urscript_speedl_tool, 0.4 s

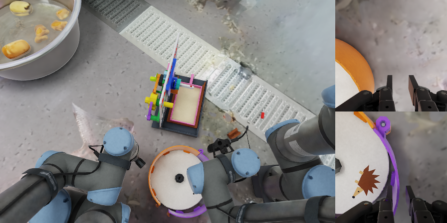R 229 852 55, 0 100 0, 95 0 32, 20. L -111 827 108, 0 100 0, -72 0 70, 24. Camera 973, 3 94 34, 100 -3 0

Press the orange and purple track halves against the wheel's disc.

speedl(in_tool([0.000, 0.004, -0.029, 0.00, 0.00, 0.00]), a=5) # right
rq_move(197) # right
speedl(in_tool([-0.001, -0.006, 0.000, 0.00, 0.00, 0.00]), a=5) # left
rq_move(188) # left
